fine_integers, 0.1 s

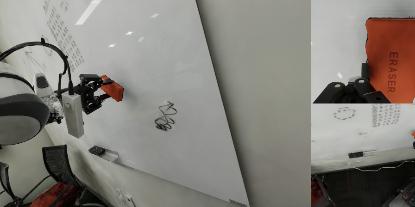R 493 -241 596, 84 -54 -8, 27 55 -79, 54. Camera -10 -501 614, 95 22 -23, 13 -93 -34
49309,-24063,59591,-3088,17506,-11087,5353

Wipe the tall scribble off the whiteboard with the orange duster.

51492,-21401,57290,-3946,18157,-11472,3536
